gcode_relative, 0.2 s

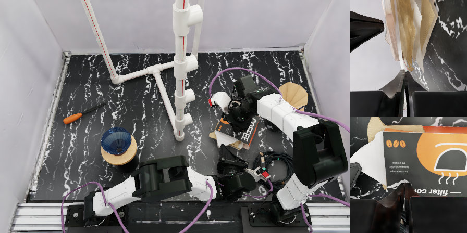R 301 -180 77, 15 33 -93, 90 -44 0, 0. L 233 -141 46, 95 -22 -23, -21 8 -97, 1. Camera -171 20 976, 50 2 -86, 1 -100 -2

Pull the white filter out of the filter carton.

T2 G91 G1 X-22.6 Y12.0 Z1.2 A0.0 B0.0 C0.0 S0.0
